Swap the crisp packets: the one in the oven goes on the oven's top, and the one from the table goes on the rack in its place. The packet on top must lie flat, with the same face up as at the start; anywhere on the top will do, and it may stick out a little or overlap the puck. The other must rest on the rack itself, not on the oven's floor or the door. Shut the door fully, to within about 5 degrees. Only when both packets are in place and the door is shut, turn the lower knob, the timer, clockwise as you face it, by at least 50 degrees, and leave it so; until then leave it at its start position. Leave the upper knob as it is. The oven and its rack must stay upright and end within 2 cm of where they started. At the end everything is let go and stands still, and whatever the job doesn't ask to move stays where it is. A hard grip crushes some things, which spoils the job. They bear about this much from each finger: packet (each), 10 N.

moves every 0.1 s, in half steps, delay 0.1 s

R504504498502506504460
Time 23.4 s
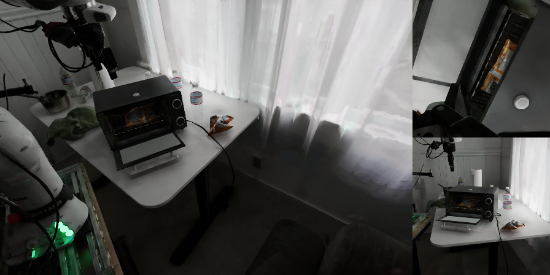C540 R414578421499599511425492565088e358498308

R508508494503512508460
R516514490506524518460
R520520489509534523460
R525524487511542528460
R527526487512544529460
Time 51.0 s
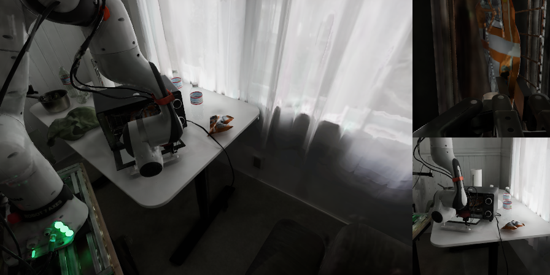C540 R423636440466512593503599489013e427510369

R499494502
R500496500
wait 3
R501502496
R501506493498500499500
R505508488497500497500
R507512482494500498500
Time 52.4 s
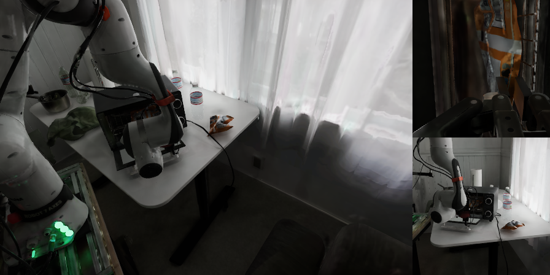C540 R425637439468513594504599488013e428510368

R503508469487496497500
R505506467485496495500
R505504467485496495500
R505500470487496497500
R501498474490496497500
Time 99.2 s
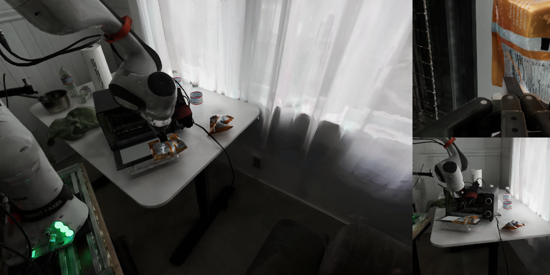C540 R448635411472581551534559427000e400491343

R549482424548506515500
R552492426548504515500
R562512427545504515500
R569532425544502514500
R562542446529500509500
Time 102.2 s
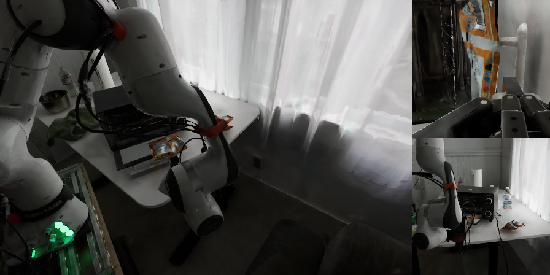C540 R462646386459528587512596475000e446519350

R499494502
R499494502
R499494502
R499496502
R499496502
R499496502
R497496500
R497496500
R497498500
R496498499
R496500499
R496500499
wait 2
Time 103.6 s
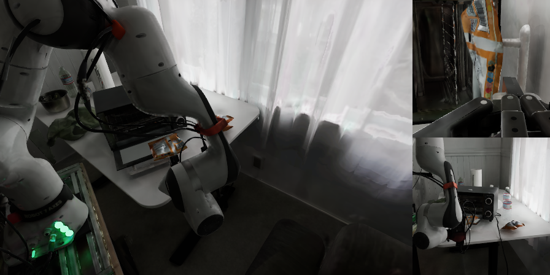C540 R462646386459527587512596475000e445519350

hold
hold
hold
R499500502499500502540
R498502506499500502540
R492502522500502500540
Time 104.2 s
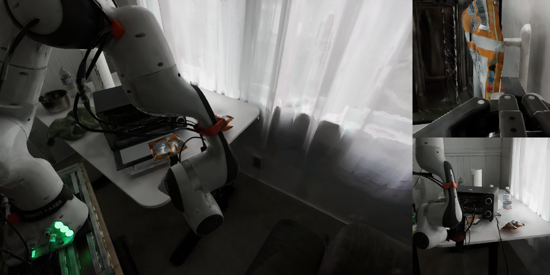C540 R462645386459527587511596475008e445518350

R487502536502502501540
R484504549502502501531
R482504558502502501522
R482506558502502501512
R483508557
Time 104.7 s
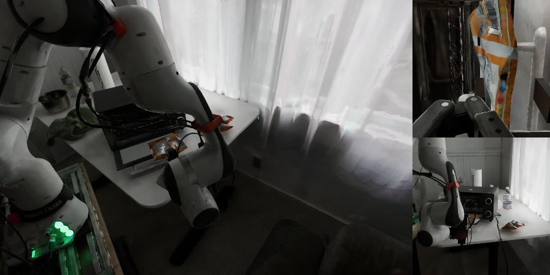C540 R459645393459524588510597478051e444518353

R487510549
R489510543498502499500
R490510539
R490508536
R493510526
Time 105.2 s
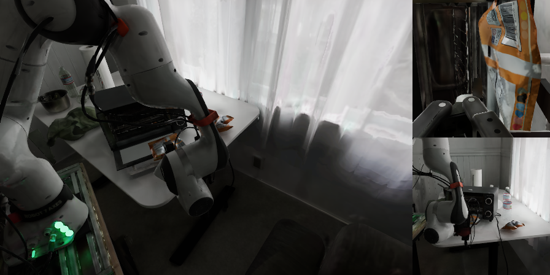C540 R455645402459522588509597479052e443518356

R493508523
R496508520
R497508519
R501508514
R500508513
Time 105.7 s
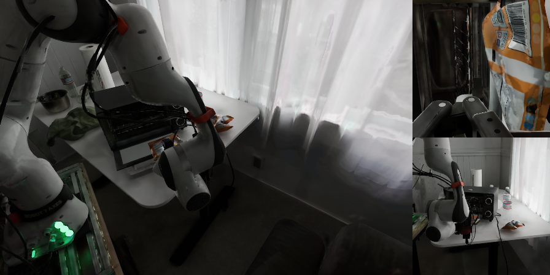C540 R454645405459523588509597479052e442517357

R500502513500502500500
R500496513504502501500
R500492513506502502500
R501486511507502504500
R501486511507502504500
R501486511507502504500
R501490511507502504500
R501490511506502502500
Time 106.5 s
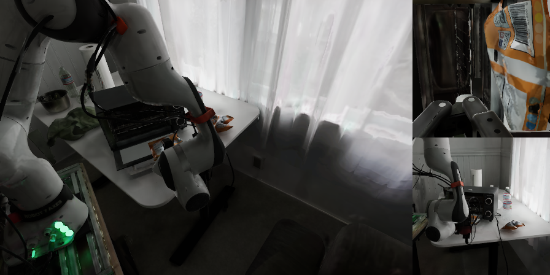C540 R454644405460522589509598480052e442517357

R501492511506502502500
R501494511
R499496510
R499498510
R499498510
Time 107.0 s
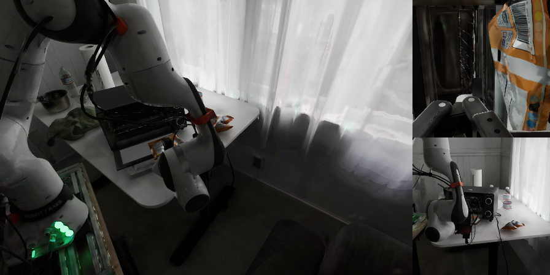C540 R454643405460520590508598481052e442517356

R498500509
R497500510
R497500510
R498500506502498501475
R500500503502498501475
R499500504502498501478
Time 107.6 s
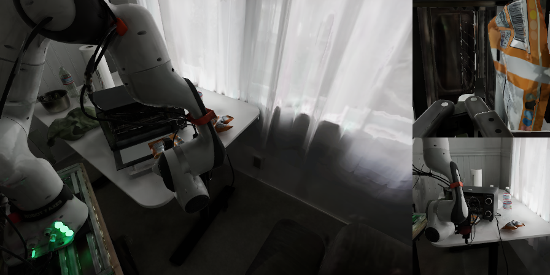C540 R454643405461520590507598482044e442517356

R499502504500498500488
R503506497
R508508491
R509508489
R509508489
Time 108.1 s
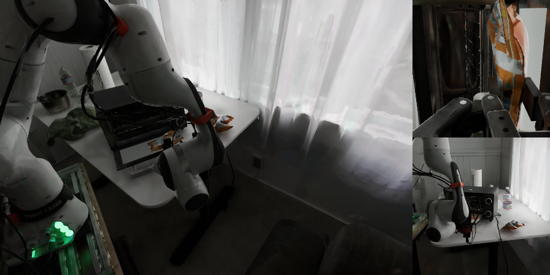C540 R453642407460518590507598484026e442517356

R509508489
R508508491
R505508494
R503508497
R501506498
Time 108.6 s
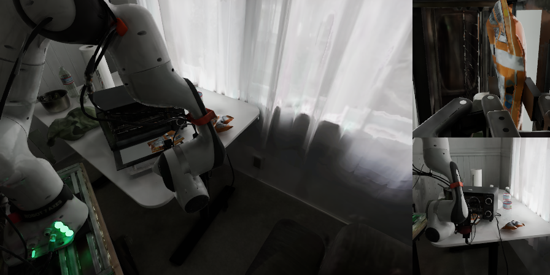C540 R454642405461518590507598483026e442517356

R500506500
R500506500
R497506500
R497506500
R498506499
R498504499
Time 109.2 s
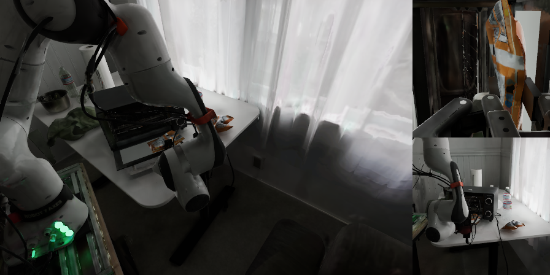C540 R454643406460519590507598482026e442517356

R500504497
hold
hold
hold
hold
hold
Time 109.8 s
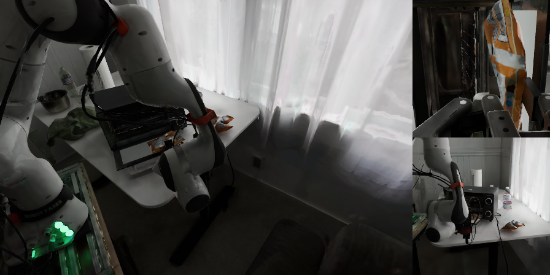C540 R454643405460520590507598482026e442517356

hold
R497494503493498496510
R496488507484498491510
R495488509476496488507
R492488512470498485500
R479490521474498488500
R468490531481500492500
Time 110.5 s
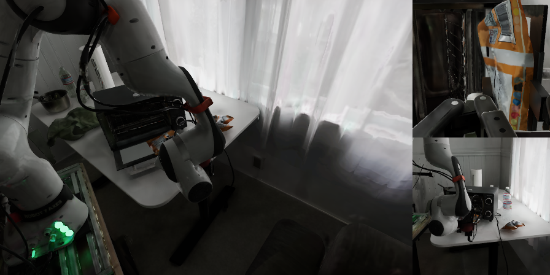C540 R456644407459531586513595472037e438513357

R457486547481502492500
R455484556481504492500
R458482549485504493500
R461478546490504494500
R469478539493506496500
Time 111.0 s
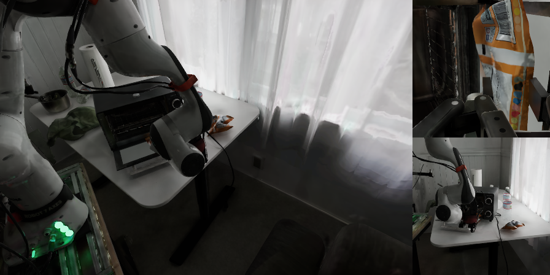C540 R451644415459543580519590461036e428507360

R474480533495508496500
R475482529497508497500
R479484521497506497500
R480486517498506499500
R481486516
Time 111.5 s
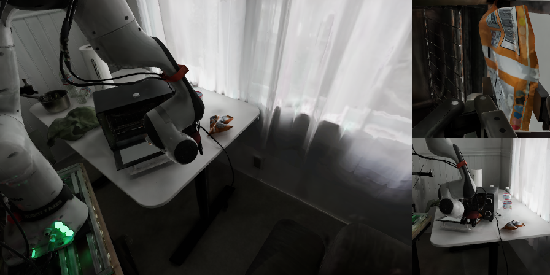C540 R448643421460546579520589458036e424504361

R481486516500506500500
R482486518
R483486517
R484486513
R485486511
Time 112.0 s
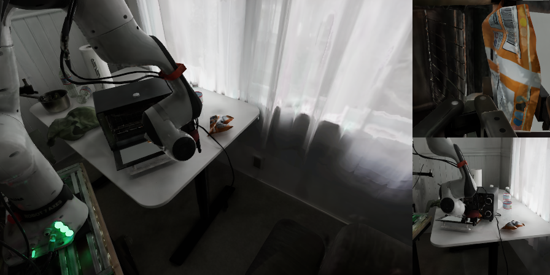C540 R446643424460547579520588458036e423504361

R486486507
R489486504
R489486504
R490484502
R490484502
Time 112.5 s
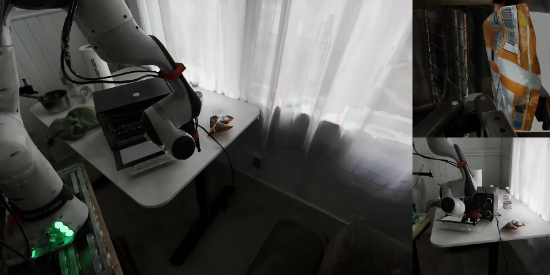C540 R446643424460547579520588458036e423504361

R490486502
R493488499
R496492499
hold
hold
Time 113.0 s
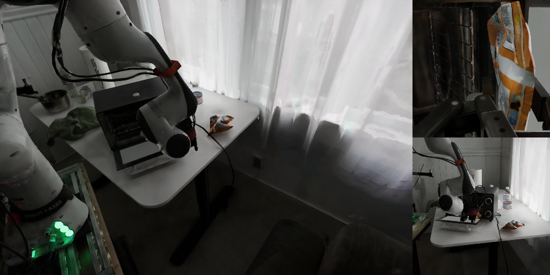C540 R444641425462547580519588457036e420502360

R503504500
R504504501
R504504501
R504504501
R504504501
R504504501
R504504501
R503504500
R502504501
R502504501
R502504501
R502504501
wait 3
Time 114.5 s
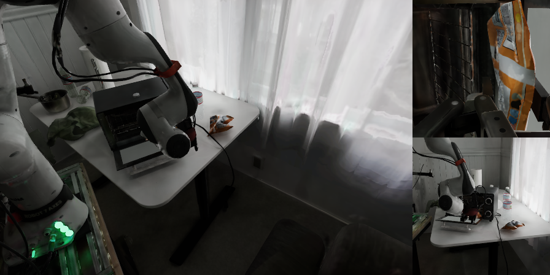C540 R445642425462547580519588457036e421502360

hold
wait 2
R500498500501500498490
R497500503501500498490
R497500503501500498493
hold
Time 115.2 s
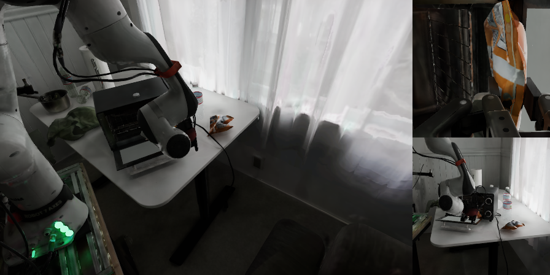C540 R445642425462547580519588457026e421502360

hold
hold
hold
hold
hold
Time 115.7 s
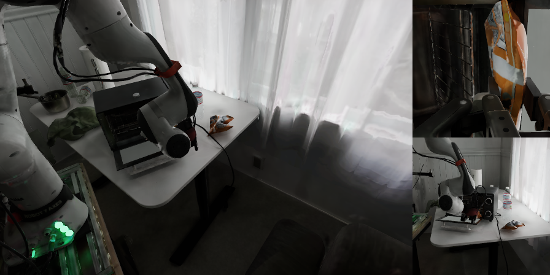C540 R445642425463547580519588457026e421502360

hold
R490512515
R490514518
R487516518
R490516515
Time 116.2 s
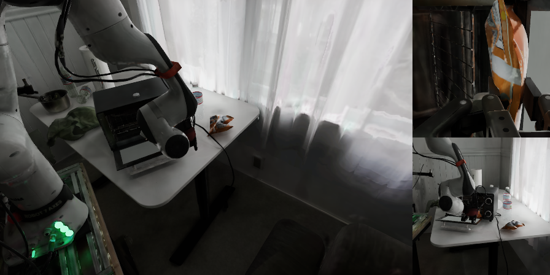C540 R444642426463546581519589458026e421503360

R492514512
R495512512
R495510512
R494512513
R495512512
